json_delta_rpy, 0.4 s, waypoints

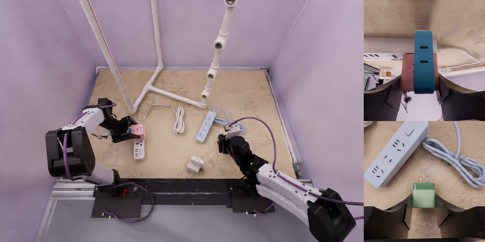R 227 -200 40, 83 21 -52, 25 -97 1, 41. L 263 234 67, 6 -42 -91, 99 15 0, 60. Camera -108 10 855, 48 0 -88, 0 -100 0

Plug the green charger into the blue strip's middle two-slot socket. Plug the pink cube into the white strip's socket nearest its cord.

{"right": {"rotation": {"roll": -0.2, "pitch": 0.3, "yaw": 0.0}, "grip": 0.00}, "left": {"position": {"x": -0.8, "y": 0.4, "z": -1.9}, "rotation": {"roll": 0.6, "pitch": 0.1, "yaw": 0.0}, "grip": 0.95}}
